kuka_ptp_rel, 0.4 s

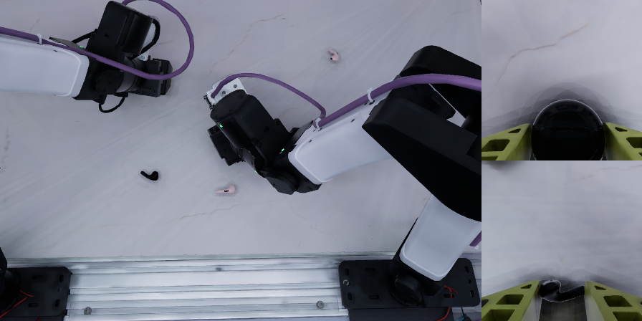R joints 52 100 32 23 19 13, 279 -39 14, 67 33 -67, 50 -86 7, 31. L joints -31 109 54 0 -10 -14, 390 111 16, 57 -12 -81, -21 -98 0, 50. Camera -98 -51 706, 41 -1 -91, -2 -100 0

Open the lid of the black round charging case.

R: PTP_REL {A1 -3.40, A2 -3.56, A3 6.44, A4 -15.43, A5 -5.46, A6 -16.43}
R: GRIP(27.4)
L: GRIP(8.5)
